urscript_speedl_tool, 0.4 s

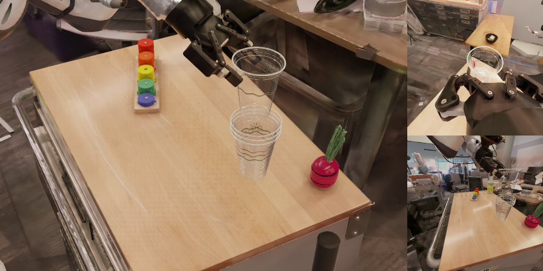R 75 592 889, 72 57 -38, -46 0 -89, 75. Camera 819, 0 64 77, 100 0 0

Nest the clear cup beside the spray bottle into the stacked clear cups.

speedl(in_tool([-0.080, 0.000, 0.056, 0.00, 0.00, 0.00]), a=5)
rq_move(35)
